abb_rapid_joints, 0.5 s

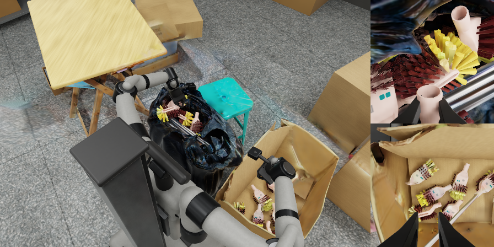R joints -85 82 -74 -126 25 25 -69, 341 -179 683, -2 30 -95, 100 8 0, 18. L joints -81 62 -84 -74 67 50 -39, 425 389 579, 16 -23 -96, -36 -92 16, 13. Camera -227 -322 1695, 42 43 -80, 72 -69 0
T_ROB_R: MoveAbsJ [-85.3,82.3,-74.4,-126.2,25.4,25.2,-69.3], vmax, fine, tool0;
T_ROB_R: g_MoveTo 18.3;
T_ROB_L: MoveAbsJ [-81.4,61.9,-84.3,-73.8,67.2,49.8,-38.9], vmax, fine, tool0;
T_ROB_L: g_MoveTo 12.8;

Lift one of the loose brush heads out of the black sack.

T_ROB_R: MoveAbsJ [-86.1,83.0,-71.9,-124.1,28.4,23.0,-72.2], vmax, fine, tool0;
T_ROB_R: g_MoveTo 19.7;
T_ROB_L: MoveAbsJ [-86.1,62.4,-87.3,-76.8,54.9,44.2,-50.3], vmax, fine, tool0;
T_ROB_L: g_MoveTo 0.0;
